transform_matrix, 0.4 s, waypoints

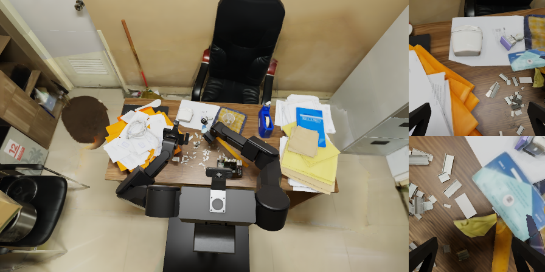R 506 30 61, 21 22 -95, 77 -64 3, 78. L 452 215 181, 76 -13 -64, -17 -99 0, 99. Camera -159 48 1349, 46 1 -89, 6 -100 2
right matrix: 0.603 0.768 0.214 0.506 0.738 -0.639 0.217 0.030 0.303 0.027 -0.953 0.061; gripper: 0.078
left matrix: 0.628 -0.172 0.759 0.452 -0.112 -0.985 -0.131 0.215 0.770 -0.003 -0.638 0.181; gripper: 0.099

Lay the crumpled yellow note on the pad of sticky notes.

right matrix: 0.590 0.781 0.206 0.516 0.747 -0.624 0.227 0.042 0.306 0.020 -0.952 0.021; gripper: 0.079
left gripper: 0.100
